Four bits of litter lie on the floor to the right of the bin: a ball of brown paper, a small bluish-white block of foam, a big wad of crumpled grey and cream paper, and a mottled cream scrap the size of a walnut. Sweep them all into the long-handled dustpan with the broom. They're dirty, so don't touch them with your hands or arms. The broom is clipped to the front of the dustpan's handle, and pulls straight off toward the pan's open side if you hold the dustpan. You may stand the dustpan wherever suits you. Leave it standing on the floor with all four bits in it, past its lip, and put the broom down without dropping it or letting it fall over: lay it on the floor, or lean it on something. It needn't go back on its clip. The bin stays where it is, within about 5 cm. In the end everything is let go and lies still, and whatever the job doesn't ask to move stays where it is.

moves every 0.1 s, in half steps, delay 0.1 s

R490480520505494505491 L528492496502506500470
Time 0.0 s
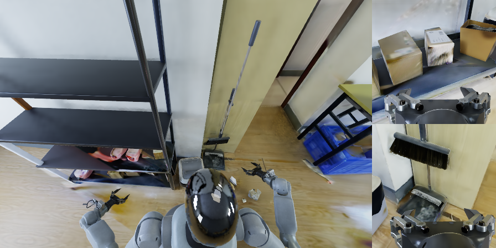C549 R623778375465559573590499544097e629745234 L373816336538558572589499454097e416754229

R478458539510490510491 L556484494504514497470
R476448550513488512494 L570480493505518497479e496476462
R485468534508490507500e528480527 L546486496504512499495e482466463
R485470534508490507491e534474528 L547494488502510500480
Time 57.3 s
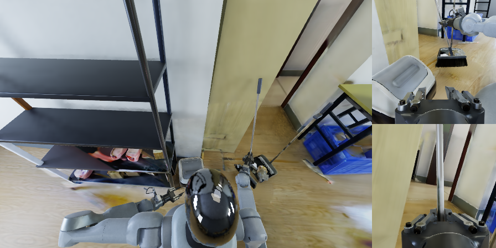C549 R641777406549510587585473455013e599771250 L495783329578541548553500415038e376693262

R450488504502488500490
R458488505502490500490e513494493
R460490504500490500490e515494495
R460488506500490500490
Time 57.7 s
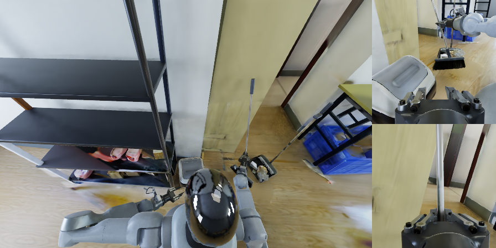C549 R630777407540512591590475464013e600770247 L495783329578541548553500415038e376693262

R468488505502492500490
R474490503502494500490
R478492503502494498490
R480492504
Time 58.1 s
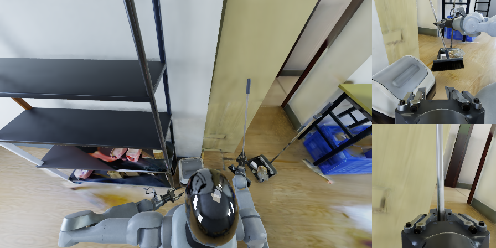C549 R625776407536512592591475467013e600769247 L495783329578541548553500415038e376693262

R482492504500496498490
R482490502500496500490
R480488502502494500490
R486490503
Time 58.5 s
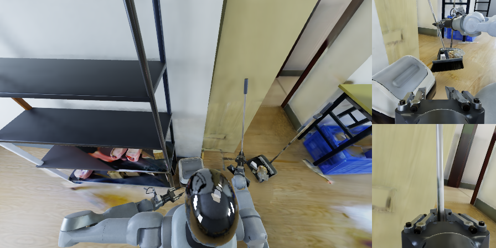C549 R622776407534513593592475470013e601769246 L495783329578541548553500415038e376693262

R495492503
R496490503
R496490503
R496490503
R496490503
R498492502
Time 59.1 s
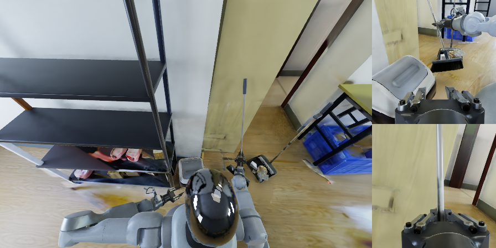C549 R622776407533513594592475471013e601769246 L495783329578541548553500415038e376693262

R498494502
R498496502
hold
hold
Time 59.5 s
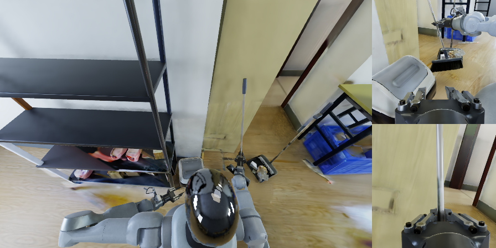C549 R621776408533512594592475471013e602769245 L495783329578541548553500415038e376693262

hold
R527512492505498497490
R552524483513494493490
R555534480507498492490
R555540480505498493490
R557532482511494494490
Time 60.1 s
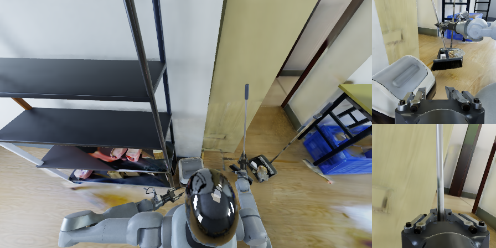C549 R628778406530503595592474472013e605767243 L495783329578541548553500415038e376693262

R557534482505496495490
R557528498501500496490
R558514514503500495490
R560510530503502495490
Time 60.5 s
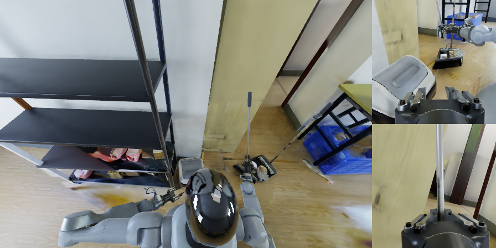C549 R637782405526497596592472474013e608765243 L495783329578541548553500415038e376693262

R551508538503502495490
R546506542
R551510540501500496490
R557508539
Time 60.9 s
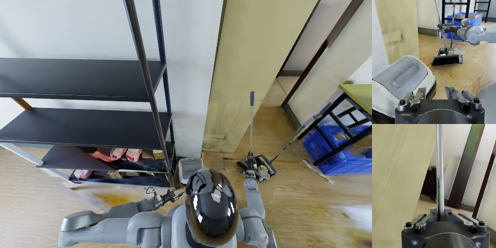C549 R648782414526493596591469473013e612765254 L495783329578541548553500415038e376693262

R559510539501502496490
R549498527
R537488519
R495480497498500502490
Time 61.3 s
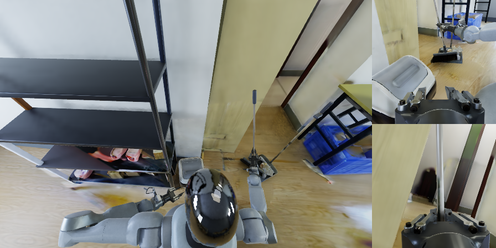C549 R656782420526492596591468473013e614765260 L495783329578541548553500415038e376693262

R459474480498498502490
R435476471499496504490
R457484480e483506469
R456486493499490504490
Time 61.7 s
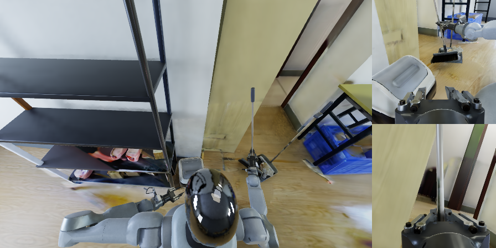C549 R647778416524494597592469475013e614765255 L495783329578541548553500415038e376693262

R444488495496486503490
R440488496496484503490
R436490507496480503490
R434492516495476503490
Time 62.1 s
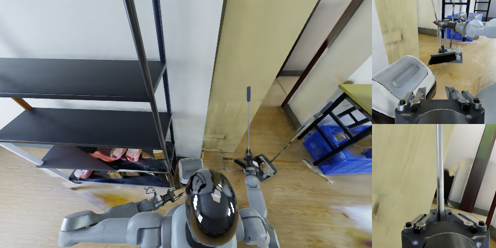C549 R635776416513497599595470487013e614764253 L495783329578541548553500415038e376693262

R438494517495476503490
R439492519496476503490
R439494519496476503490e510496518
R444496518496478503490
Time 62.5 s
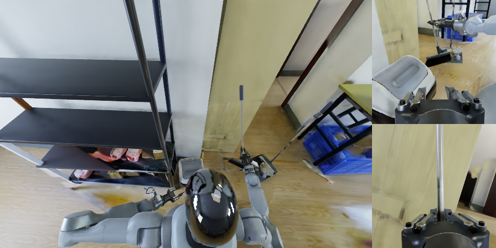C549 R623775420496500600596472504013e618762254 L495783329578541548553500415038e376693262

R471500510496488503490
R477502509496490503490
R473502508496490503490
R475498509498490502490
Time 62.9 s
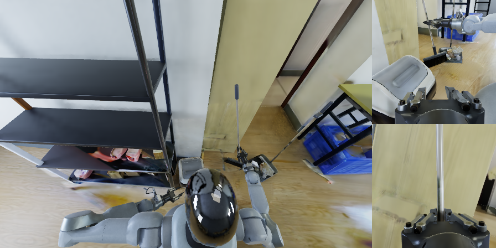C549 R615774422485502599595474514013e619762257 L495783329578541548553500415038e376693262

R479500506498492502490
R485500505498494502490
R487502505498494502490
R491502506498494500490
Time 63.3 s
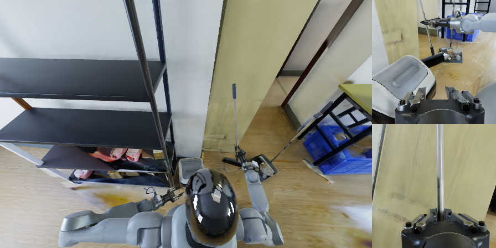C549 R609773423479502598594475521013e620761259 L495783329578541548553500415038e376693262

R491502504498496500490
R491500504498496502490
R491502504
hold
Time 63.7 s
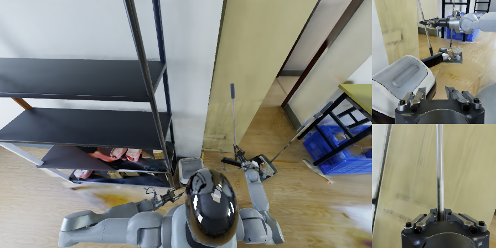C549 R607773424475503597594475524013e621761260 L495783329578541548553500415038e376693262

hold
R504502499
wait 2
R497514505492492502490
R492526512486482503490
R495528515484480501490
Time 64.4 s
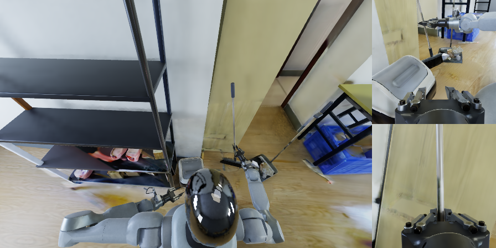C549 R605776425469507595592478532013e622759263 L495783329578541548553500415038e376693262

R497528515484482501490
R495530513484482503490
R493532514484480503490
R497530515486486501490
